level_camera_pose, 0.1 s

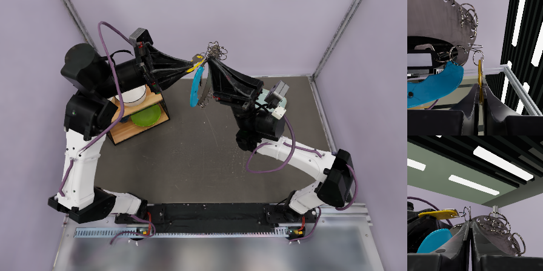R 15 343 372, -32 -94 15, 54 -5 84, 2. L -45 326 347, 94 -15 30, -17 -98 4, 4. Camera 960, -3 87 49, 100 3 0
R504586343468406515554495584002 L489582337594485530483402504004

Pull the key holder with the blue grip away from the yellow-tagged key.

R503585345470406517556497583000 L490582341592485536482402503000
